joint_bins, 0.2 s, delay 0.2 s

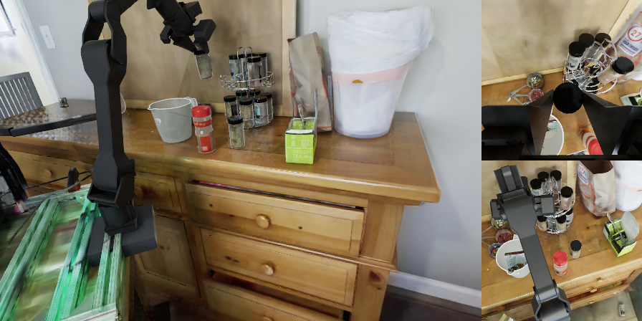R joints 50 107 129 -74 10 11, 308 325 266, 52 37 -77, 58 -81 0, 40. Camera 134 -593 347, 25 85 -46, 94 -32 -9

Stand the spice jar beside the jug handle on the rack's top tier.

104 135 128 149 106 103 102
